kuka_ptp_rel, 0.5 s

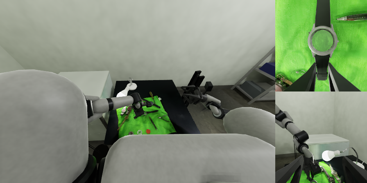R joints 16 63 1 -104 70 -25 -81, 443 -227 297, 23 94 25, 97 -24 0, 65. L joints -37 25 -69 -88 18 58 -22, 435 44 37, 6 -15 -99, -94 -34 0, 19. Torso joints 620. Base. Camera 63 62 683, 70 0 -71, -1 -100 0

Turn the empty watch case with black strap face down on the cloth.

R: PTP_REL {A1 -0.10, A2 0.00, A3 -0.08, A4 0.09, A5 0.06, A6 0.00, A7 0.00}
R: GRIP(65.9)
L: PTP_REL {A1 -1.49, A2 -8.47, A3 -2.77, A4 9.43, A5 -3.03, A6 8.07, A7 -2.57}
L: GRIP(13.0)
